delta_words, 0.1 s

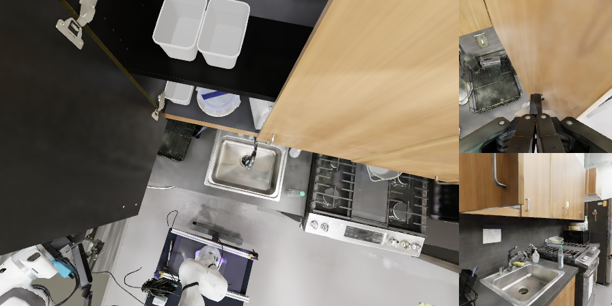R -439 684 -79, 51 62 60, 77 -1 -64, 0. Camera 1379, 0 98 18, 100 0 0

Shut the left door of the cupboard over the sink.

R right 12 near 4 tipaway 0 open 1
